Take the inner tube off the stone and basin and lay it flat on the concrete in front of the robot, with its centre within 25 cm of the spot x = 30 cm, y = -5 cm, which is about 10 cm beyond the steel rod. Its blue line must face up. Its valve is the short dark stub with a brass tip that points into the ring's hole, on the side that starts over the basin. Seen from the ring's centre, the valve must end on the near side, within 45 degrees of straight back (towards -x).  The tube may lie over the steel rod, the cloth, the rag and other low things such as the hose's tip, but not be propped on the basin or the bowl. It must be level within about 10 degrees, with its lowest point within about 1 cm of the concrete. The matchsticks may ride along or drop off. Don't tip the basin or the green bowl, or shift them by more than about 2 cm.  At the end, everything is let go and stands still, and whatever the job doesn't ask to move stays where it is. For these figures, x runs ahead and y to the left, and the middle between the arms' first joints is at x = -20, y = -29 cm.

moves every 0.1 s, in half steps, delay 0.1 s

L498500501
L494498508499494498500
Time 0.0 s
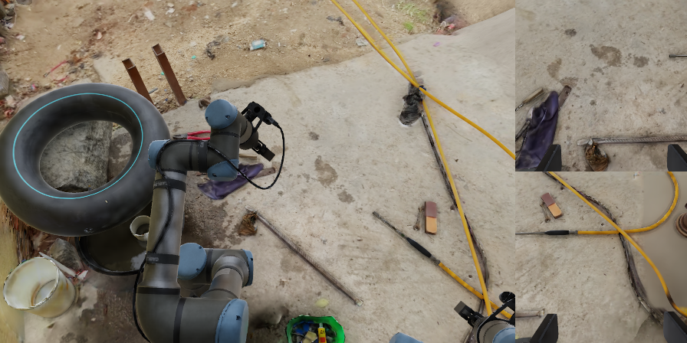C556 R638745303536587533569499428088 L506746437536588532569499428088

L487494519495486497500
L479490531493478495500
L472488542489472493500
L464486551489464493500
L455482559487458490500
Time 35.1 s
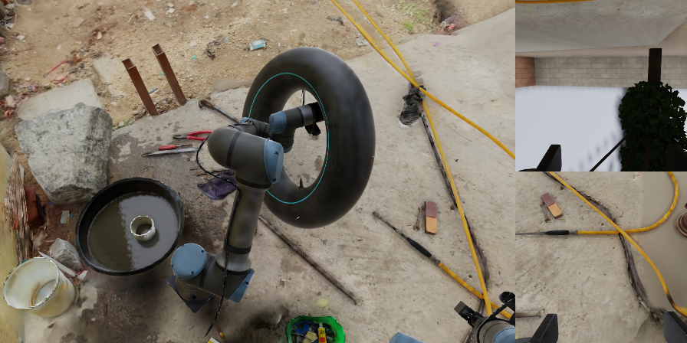C556 R638745303536587533569499428088 L595768508594505535465501594088

L531508487501508502500
L531510487500508503500
L531508487500508500500
L530508486500508500500
L530508483500506500500
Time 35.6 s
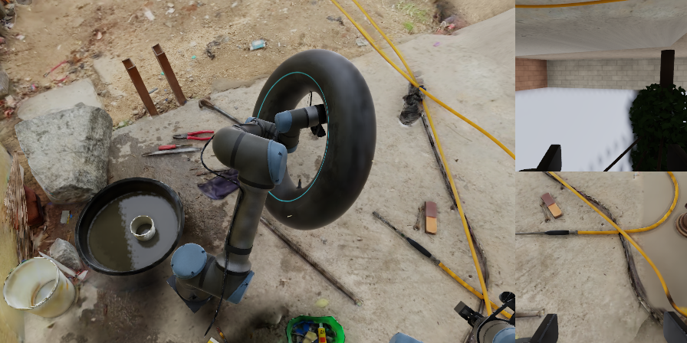C556 R638745303536587533569499428088 L602770505596506529471501596088

L529510481500506503500
L529510481500506503500
L528508484501508502500
L529508481500508500500
L529508481500508500500
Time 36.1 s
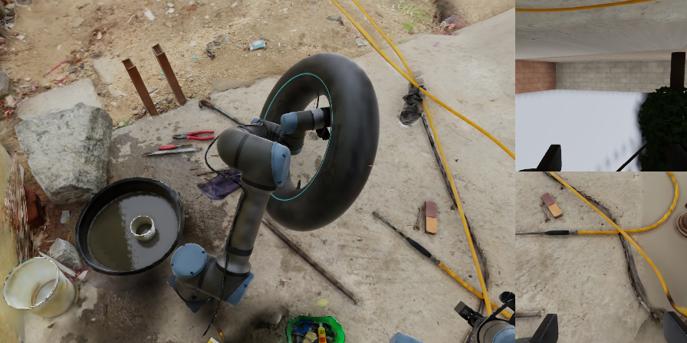C556 R638745303536587533569499428088 L608773501597507523476501597088

L527510482500508500500
L527510482501508502500
L526510481501508502500
L526510478500506503500
L525510479500506503500
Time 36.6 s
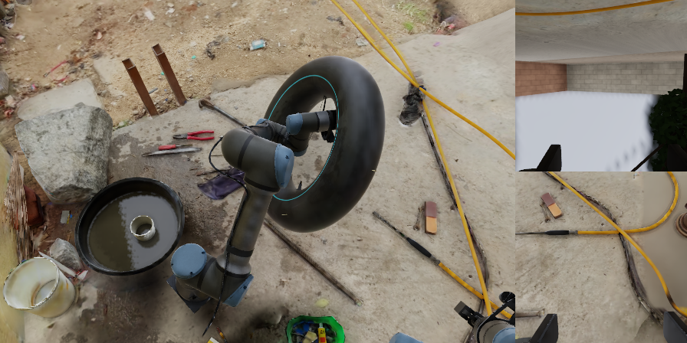C556 R638745303536587533569499428088 L614776497598508518482501598088

L525510477500508503500
L523510478501508502500
L526510478501508502500
L525510479501506502500
L523512478500508503500
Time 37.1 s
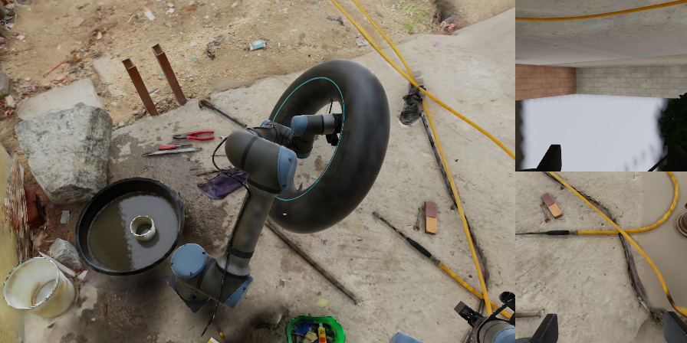C556 R638745303536587533569499428088 L618778493599510513487501599088

L522510476498508501500
L521512475500508503500
L521512475501506502500
L521512475501508502500
L522512474500508500500
